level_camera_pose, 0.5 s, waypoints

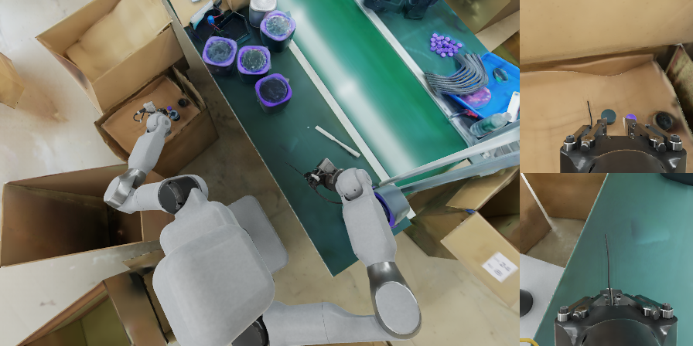R 182 1059 232, -35 89 28, 64 1 77, 3. L -542 1303 637, -34 74 59, 86 -1 50, 23. Camera 1133, 0 97 22, 100 0 0
R545765308465589528564501577003 L365826409466574559586499550023

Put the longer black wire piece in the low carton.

R533759327464589528562500579000 L392803400495570572599496511036
